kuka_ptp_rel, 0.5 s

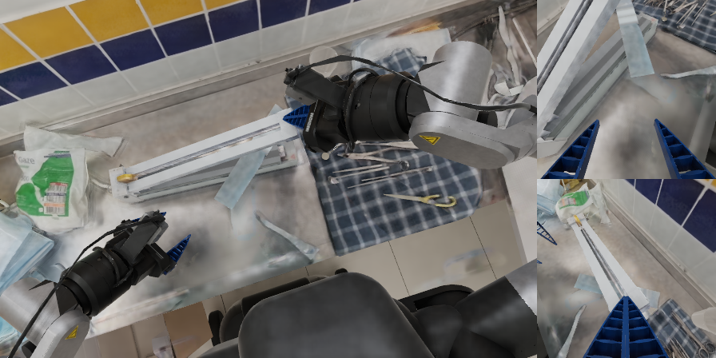R joints 48 -125 -72 -122 59 -41 83, 395 -115 280, 38 55 -74, 82 -57 0, 0. L joints 11 81 10 -142 -88 -48 -71, 293 166 132, 36 -61 -71, -86 -52 0, 67. Camera 194 -9 892, 18 -6 -98, -31 -95 0

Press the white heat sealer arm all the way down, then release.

R: PTP_REL {A1 5.59, A2 0.52, A3 4.65, A4 -3.12, A5 5.87, A6 8.03, A7 -1.19}
L: GRIP(67.8)
